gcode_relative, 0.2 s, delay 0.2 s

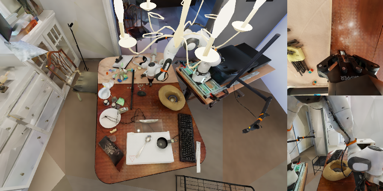R 518 -217 13, 0 0 -100, 35 94 0, 16. Camera 991 578 1195, -24 -49 -84, -90 43 0

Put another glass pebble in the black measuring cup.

G91 G1 X-0.3 Y0.0 Z0.0 A0.0 B0.0 C0.0 S0.0
